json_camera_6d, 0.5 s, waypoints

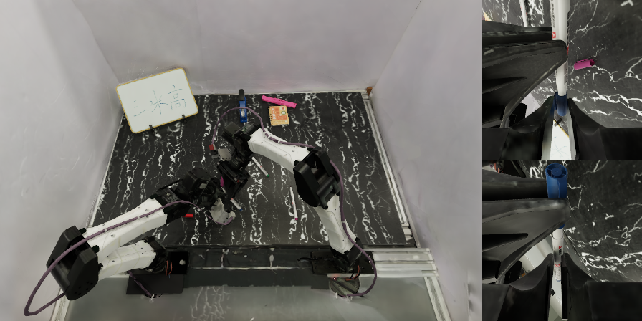R -38 115 922, -50 77 39, 56 -6 83, 9. L -82 83 941, 55 -3 84, -52 77 37, 13. Camera 954, -3 -51 -86
{"right": {"position": [-0.038, 0.115, 0.922], "rotation": [-0.663, -0.630, 0.404, 0.559, -0.058, 0.827], "gripper": 0.009}, "left": {"position": [-0.082, 0.083, 0.941], "rotation": [0.657, 0.636, -0.404, -0.520, 0.771, 0.369], "gripper": 0.013}}

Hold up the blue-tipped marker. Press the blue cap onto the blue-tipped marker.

{"right": {"position": [-0.053, 0.091, 0.933], "rotation": [-0.653, -0.698, 0.293, 0.508, -0.117, 0.854], "gripper": 0.000}, "left": {"position": [-0.048, 0.115, 0.925], "rotation": [0.563, 0.646, -0.515, -0.530, 0.761, 0.375], "gripper": 0.000}}
